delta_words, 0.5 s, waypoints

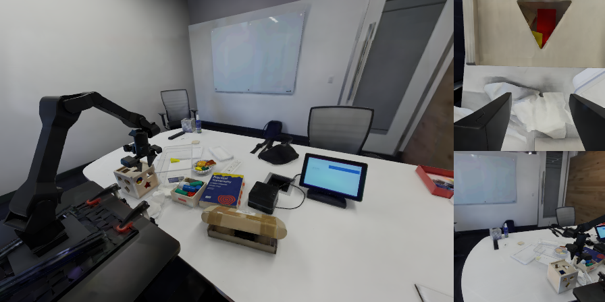R -424 422 665, -18 98 4, 44 4 90, 47. Camera 589, -1 46 89, 100 3 0

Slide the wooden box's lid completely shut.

R left 4 up 86 away 4 tipaway 4 tipleft 7 open 39
